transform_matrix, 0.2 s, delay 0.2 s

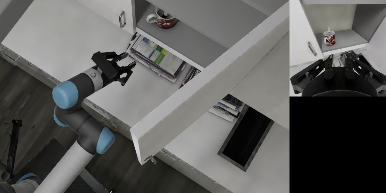R 617 132 675, 84 -9 -53, -10 -99 0, 34. Camera 360 -188 1927, 16 15 -98, 68 -73 0
matrix: 0.527 -0.103 0.843 0.617 -0.056 -0.995 -0.087 0.132 0.848 -0.002 -0.530 0.675; gripper: 0.034

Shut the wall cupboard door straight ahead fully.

matrix: 0.527 -0.092 0.845 0.537 -0.047 -0.996 -0.079 0.086 0.849 0.002 -0.529 0.642; gripper: 0.022
